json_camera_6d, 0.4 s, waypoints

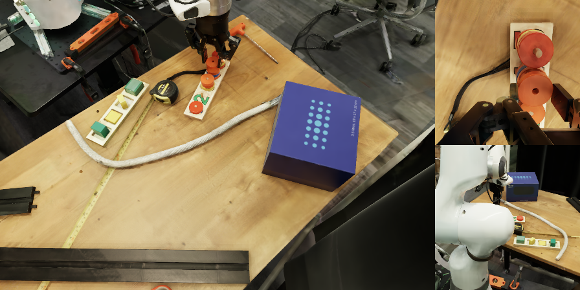R -13 -223 756, -1 45 89, 93 34 -16, 35. Camera 644, 0 -45 -89
{"arm": {"position": [-0.013, -0.223, 0.756], "rotation": [0.373, -0.829, 0.417, 0.928, 0.337, -0.160], "gripper": 0.035}}

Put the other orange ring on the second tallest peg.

{"arm": {"position": [-0.012, -0.220, 0.760], "rotation": [0.373, -0.829, 0.417, 0.928, 0.337, -0.160], "gripper": 0.000}}
